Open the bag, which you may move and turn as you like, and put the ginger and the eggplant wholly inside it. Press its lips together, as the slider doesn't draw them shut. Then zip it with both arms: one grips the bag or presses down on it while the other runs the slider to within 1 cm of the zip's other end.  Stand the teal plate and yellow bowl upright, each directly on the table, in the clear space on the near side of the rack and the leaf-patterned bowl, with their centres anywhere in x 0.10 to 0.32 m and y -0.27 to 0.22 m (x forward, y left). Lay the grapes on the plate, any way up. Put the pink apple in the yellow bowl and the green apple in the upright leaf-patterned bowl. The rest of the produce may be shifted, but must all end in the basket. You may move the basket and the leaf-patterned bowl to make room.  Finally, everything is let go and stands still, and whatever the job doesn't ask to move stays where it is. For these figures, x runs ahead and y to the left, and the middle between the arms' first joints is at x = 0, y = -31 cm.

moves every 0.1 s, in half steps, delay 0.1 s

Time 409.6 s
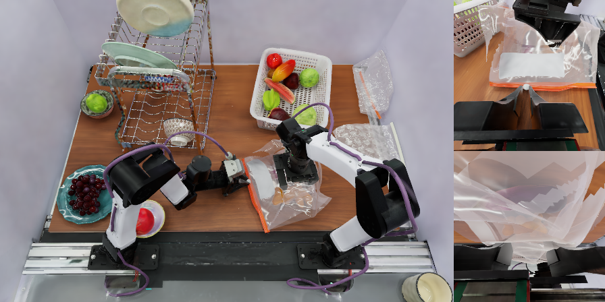C561 R555729344506600506599494514063 L519734352593524526527499404014

R493510504
R493512504
R493512504
R493510504
R495510504
R495510504
R493510504
R493512504
R493512504 L496502507
R493510504 L493500519500496500500
R495510504 L493500527
R495512504 L492500536500494500500
R493510504 L491498540500492500500
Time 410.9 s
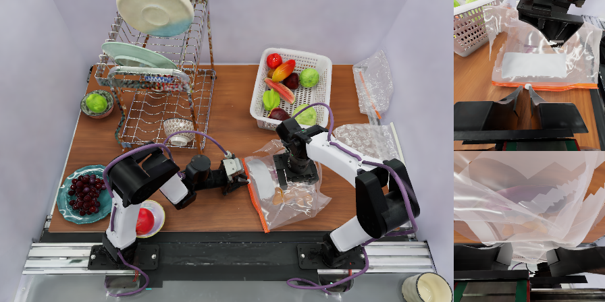C561 R555729344506600506599493514063 L518733353593524528529499404014

R493510504 L496498543500492500500
R493510504 L498498544500492500500
R493512504 L499498546500490500500
R493510504 L496502545499488502500
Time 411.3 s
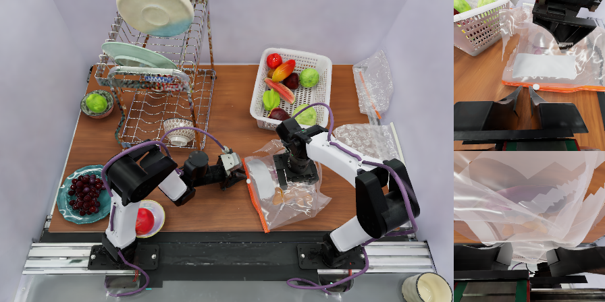C561 R555729344506600506599493514063 L517732359592523532533500406014

R493512504 L495506545497488503500
R493510504 L495508545497488503500
R493510504 L494508543497488503500
R493510504 L496508535499490502500
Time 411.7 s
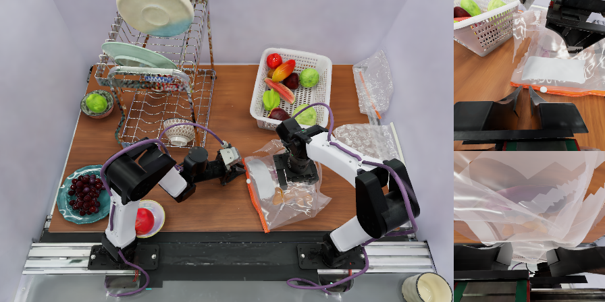C561 R555729344506600506599493514063 L516731363590523536537500407014

R493510504 L496508530499492502500
R493512504 L496508530499492502500
R493512504 L498508530498494501500
R493512504 L499506532498494501500
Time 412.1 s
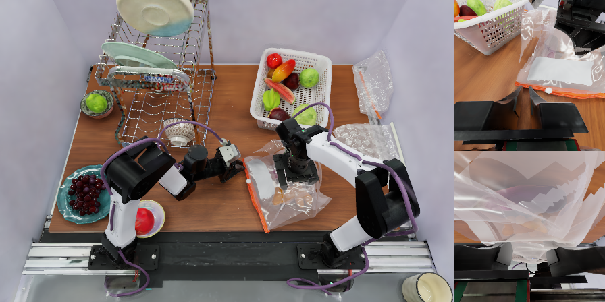C561 R555729344506600506599493514063 L515732366589524539540500408014

R493510504 L499506532498494501500
R493510504 L498504528498494501500
R493510504 L498504523
R493510504 L499506519
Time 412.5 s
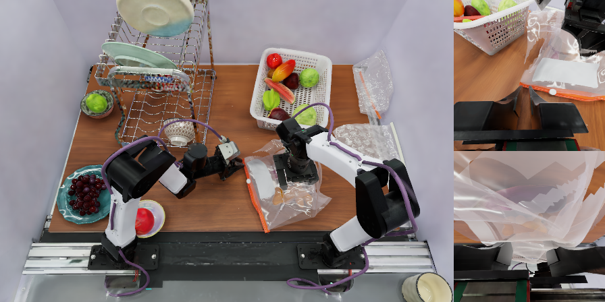C561 R555729344506600506599493514063 L515732368588523540542500409014

R493512504 L503506516
R493510504 L503506516
R493510504 L502506514
R493510504 L498504509
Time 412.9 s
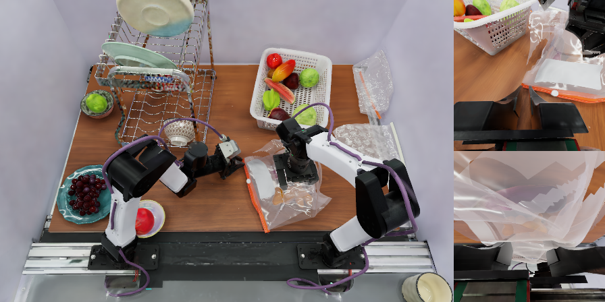C561 R555729344506600506599493514063 L515732369588524541542499409014

R493512504 L499502502
R493512504
R493510504
R493510504
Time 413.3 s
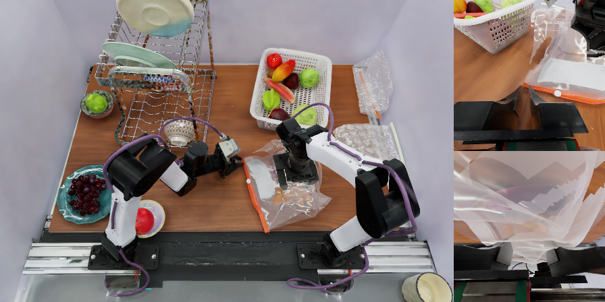C561 R555729344506600506599493514063 L515733370587525542543499410014

R493510504
R493510504
R493510504
R493510504 L490500493500502500500
R493510504 L477500486500504500500
R493512504 L481504458500512500510
R493510504 L487508427502520499510
R493510504 L503502403504528499512
R493510504 L514490404507530496505
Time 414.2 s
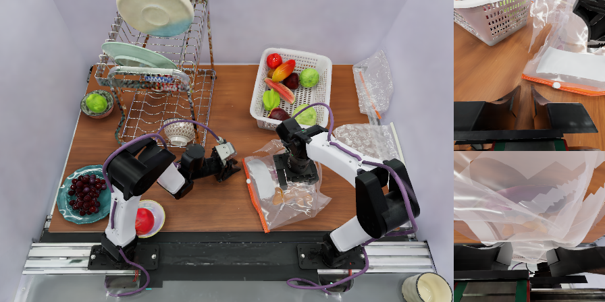C561 R555729344506600506599493514063 L512736366587527540543497410023

R493512504 L517488416505528496500
R493510504 L516490427505524496500
R493510504 L513492436506518498500
R493512504 L511494438506516498500
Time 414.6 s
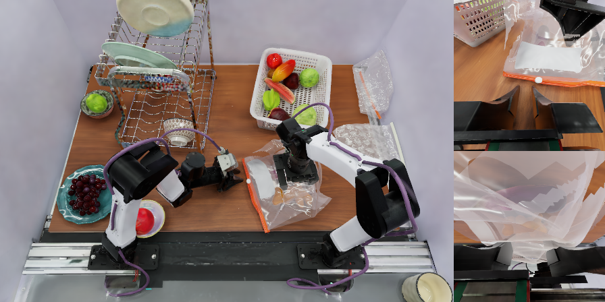C561 R555729344506600506599493514063 L514736357591526532534497406027

R493512504 L508494448506514498500
R493510504 L503494468504508499500
R493510504 L501494483504506499500
R493510504 L501494489
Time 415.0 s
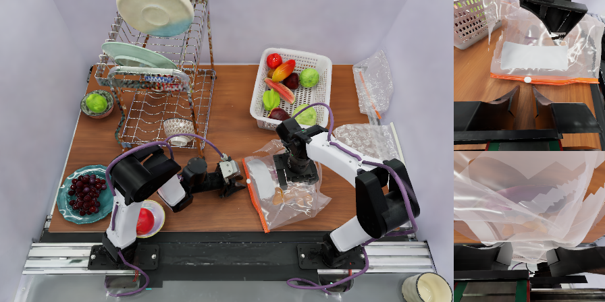C561 R555729344506600506599493514063 L516736352593525528530498405027

R493512504 L504494491504504499500
R493512504 L508494491
R493510504 L512494492504504499500
R493510504 L517494495504504499500
R493510504 L518494499
R493510504 L519498501
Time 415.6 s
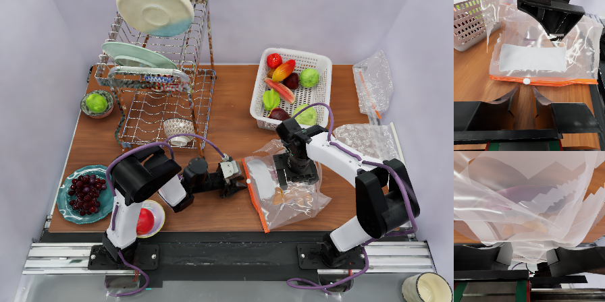C561 R555729344506600506599493514063 L518735352593524527529499404027

R493512504 L516504499
R493510504 L512508497
R493512504 L507508494
R493510504 L502508493
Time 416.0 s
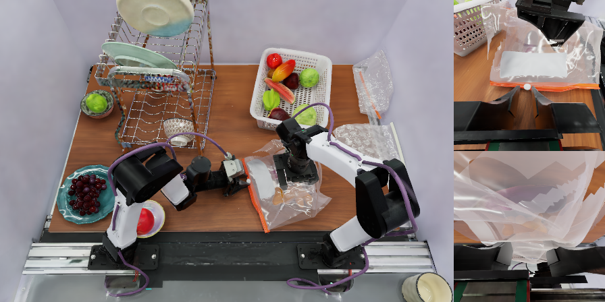C561 R555729344506600506599493514063 L519734353593523528529499404027

R493510504 L502506493
R493510504 L502506493
R493510504 L502506493
R493510504 L502504493
R493512504 L501504496
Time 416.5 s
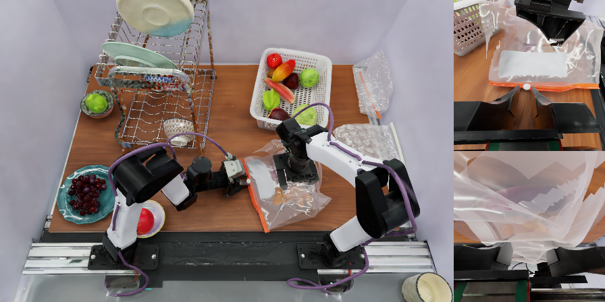C561 R555729344506600506599493514063 L520735352593524527528499404027

R493510504
R493510504
R493510504
R493510504
R493512504
R493510504 L499502502500500500493
R493510504 L499502504500500500493
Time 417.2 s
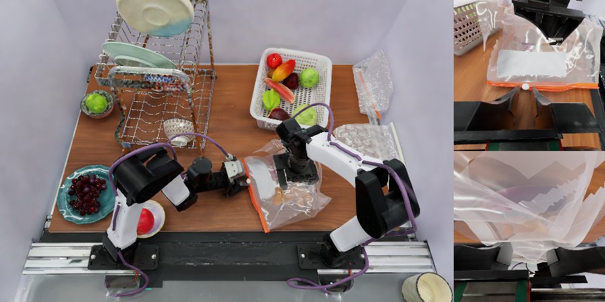C561 R555729344506600506599493514063 L520735352593524527528499404026

R493510504 L497500505500500500490
R493512504 L498498507502502499494
R493510504 L496496516502500499500
R493510504 L495496524
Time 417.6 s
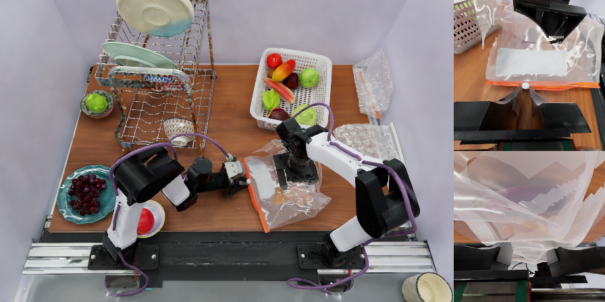C561 R555729344506600506599493514063 L520736352593525527528499404016

R493510504 L491496534502498499500
R493510504 L490496536502496499500
R493512504 L488496539
R493512504 L490496536502494499500
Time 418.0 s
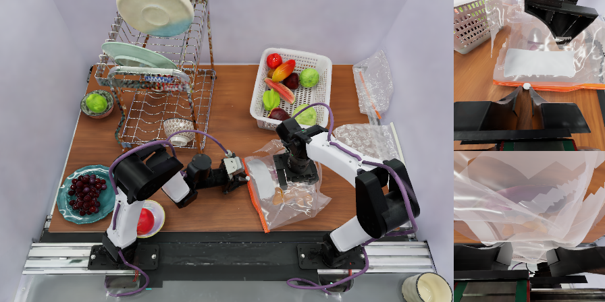C561 R555729344506600506599493514063 L519736356593525528530499405016

R493510504 L488496539501494498500
R493510504 L488496539501492498500
R493510504 L489496541501490498500
R493510504 L487494541502488499500
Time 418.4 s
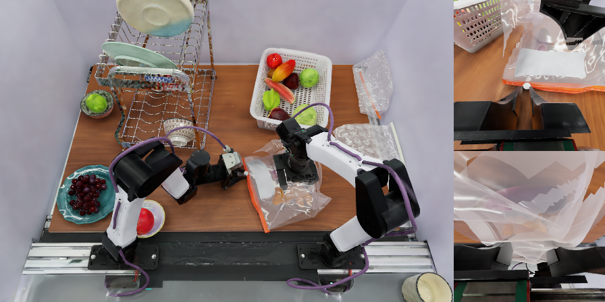C561 R555729344506600506599493514063 L518736360592525531533499406016

R493512504 L487494541500488500500
R493512504 L488494539500488500500
R493510504 L489494534499490498500
R493510504 L491494532501490498500
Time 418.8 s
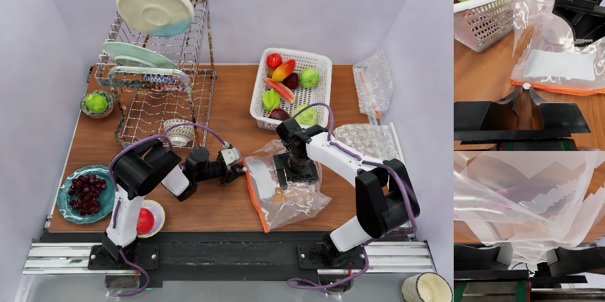C561 R555729344506600506599493514063 L517736364591525534536499407016

R493510504 L490494530501490498500
R493510504 L491494528501490498500
R493512504 L490494530501490498500
R493510504 L489494532501490498500
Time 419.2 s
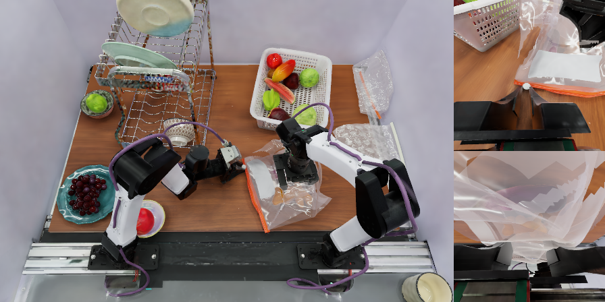C561 R555729344506600506599493514063 L516736366590525536537499407016

R493510504 L489494532501490498500
R493510504 L489494526499492498500
R493512504 L492494521499494498500
R493510504 L492494517499494498500
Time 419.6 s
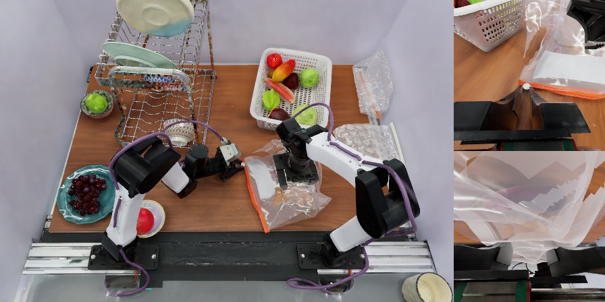C561 R555729344506600506599493514063 L516736368589525538539499408016

R493510504 L494494514
R493510504 L494494514
R493510504 L496494514
R493510504 L497494511
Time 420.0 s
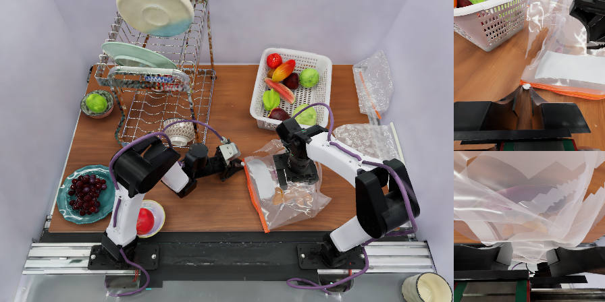C561 R555729344506600506599493514063 L515736369589525539540499408016

R493510504 L498494507
R493512504 L501496502
R493512504 L502496499
R493510504 L502496499
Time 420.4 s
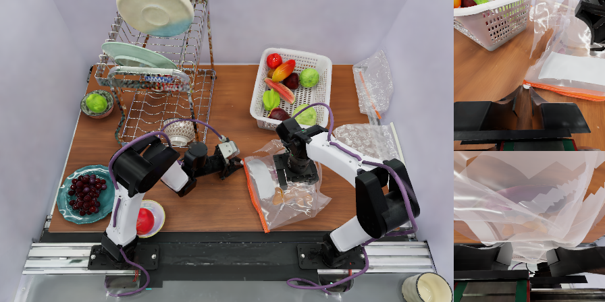C561 R555729344506600506599493514063 L514736370588525540541499409016

R493510504 L502496499
R493510504 L502496499
R493512504 L502496499
R493510504 L502496499
R493510504
R493510504
R493512504 L502496499
R493510504 L495496497502500499507
R493506504 L491496496502498499507
R493504504 L486496494502498499513
R493502504 L479498492500498500508
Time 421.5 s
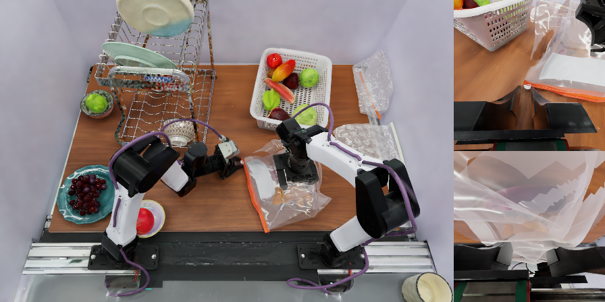C561 R555729344506600506599493514063 L514736370588524541542499409022

R492478507 L476490474499500502516
R493452506 L476480459499502502511
R493426506 L479458444497504505519
R491402511506502505500 L486444437498506507512
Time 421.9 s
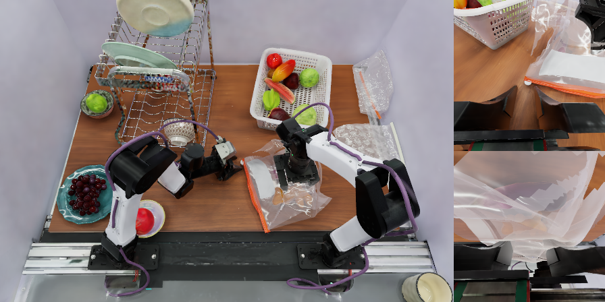C561 R556728342507600502599492514063 L512734369588524542543499410040

R486380529520502511505 L487438427492506515521
R489368534530500516505 L488442416486508523513
R499352534544500521513 L484452411482508530521
R508338535554500522510 L476466411478506538513
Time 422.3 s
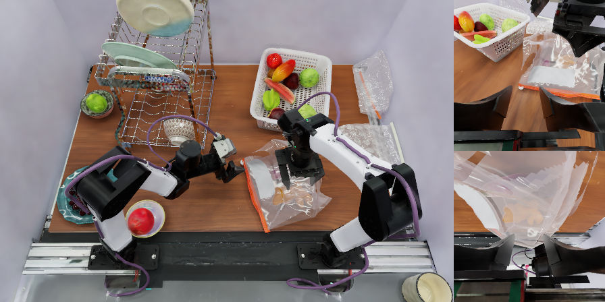C561 R556716342507600503599492514069 L512716362589522540541502409063

R515332537561500524515 L470476413474502545515
R519330538565500523509 L470470417471500552507
R512374534551498518507 L469480430475498549510
R504414528537498512500 L467498443477498544506
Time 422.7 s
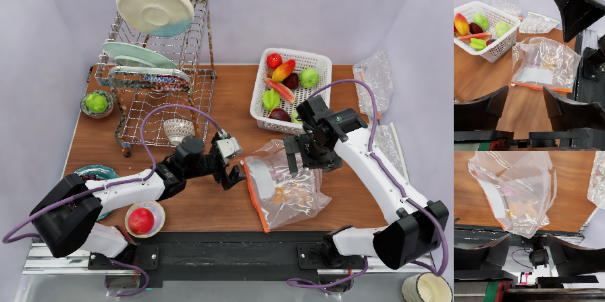C561 R559696343499597523599497513085 L512702351586534538540501408080

R497448524524498510500 L462528455478496540500
R493460527519500509500 L462542461480498537500
R492460529521500508500 L471528465486500529500
R491458532524500510500 L481506470491500519500
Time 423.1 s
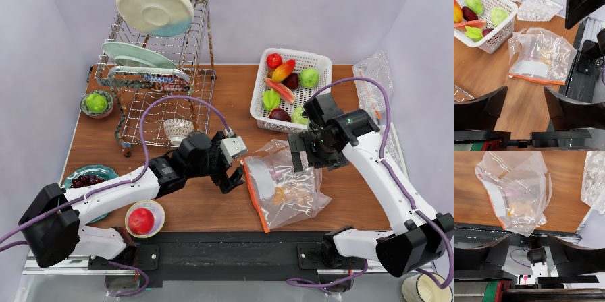C561 R560693343499596526599498514085 L509701347579549536542500409084

R490460530524500510500 L486494473494502514500
R493470525519500509500 L486490475495502512500
R494480516514500506500 L489488476495502512500
R495490512507500504500 L489494478495502510500
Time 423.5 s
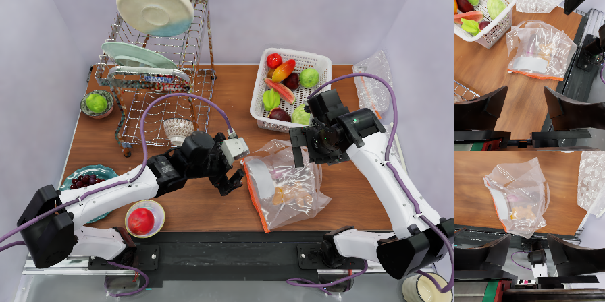C561 R560689346496594534599499514085 L508700345576554536542500409084

R495498506 L492498481496502507500
R495500504 L491504484495502506500
R496502501 L494504485497502505500
L494502485
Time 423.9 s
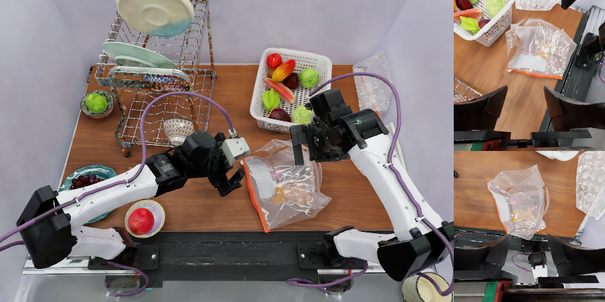C561 R559687347495593537599500514085 L507700344575556535543500410084

R498504499 L496500487
R498504499 L497500488
R498504499 L498500492
L499500496
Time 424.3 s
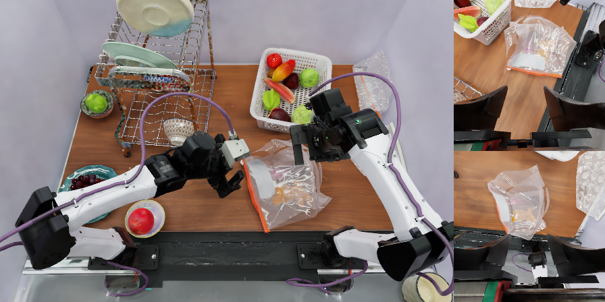C561 R559687347495593536599500514085 L507700343574557535542500409084

hold
hold
hold
hold
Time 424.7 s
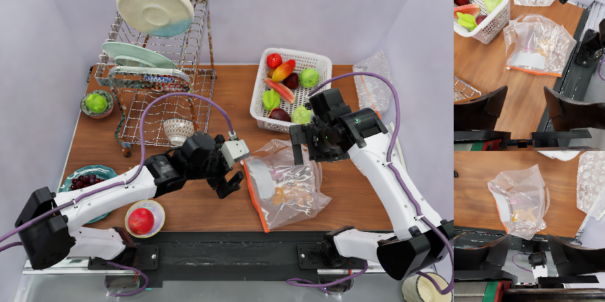C561 R559688347495593536599500514085 L506700342574558534542500409084

hold
hold
hold
hold
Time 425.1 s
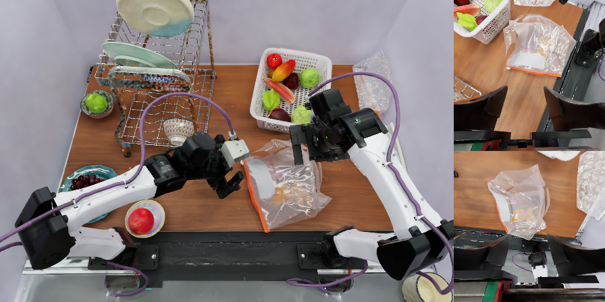C561 R559688347495593536599500514085 L506700342574558534542500409084

hold
hold
hold
hold
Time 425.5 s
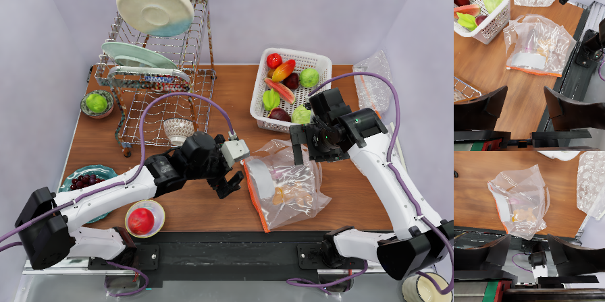C561 R559688347495593536599500514085 L506700342574558534542500409084

hold
hold
hold
hold
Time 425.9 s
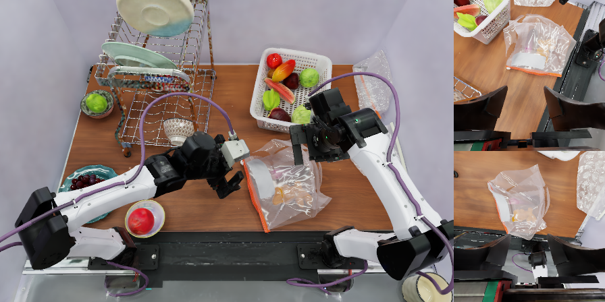C561 R559688347495593536599500514085 L506700342574558534542500409084

done
